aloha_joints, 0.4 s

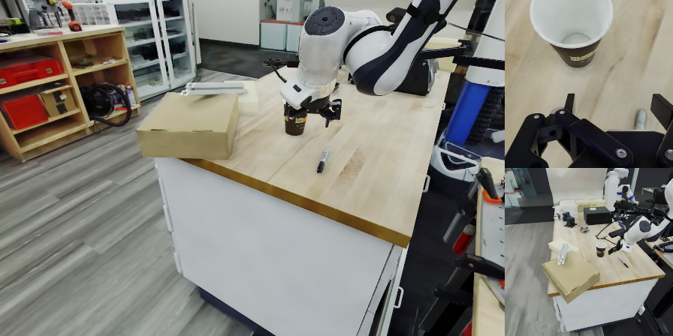R joints 20 26 -24 -127 -53 157 -66, 578 -94 79, 22 -50 -84, -91 -41 0, 87. Camera 280 632 437, 47 -68 -56, -82 -57 0
[0.344, 0.459, -0.414, -2.219, -0.931, 2.741, -1.149, 0.99]

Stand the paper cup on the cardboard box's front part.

[0.617, 0.598, -0.588, -2.154, -1.344, 2.616, -0.678, 1.00]
